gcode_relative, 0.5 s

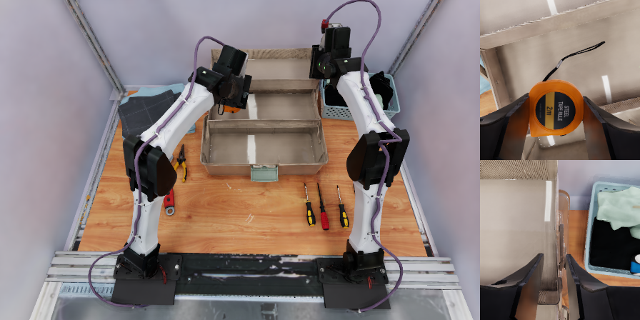R 606 -228 230, 84 1 -54, 2 -100 0, 26. L 486 54 209, 67 -15 -73, -24 -97 -2, 56. Camera -114 12 854, 50 2 -86, 2 -100 -2

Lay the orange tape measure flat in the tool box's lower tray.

T1 G91 G1 X0.0 Y0.0 Z0.0 A0.0 B0.0 C0.0 S26.1
T2 G91 G1 X18.1 Y-1.7 Z-29.3 A-0.7 B-1.5 C0.0 S44.9
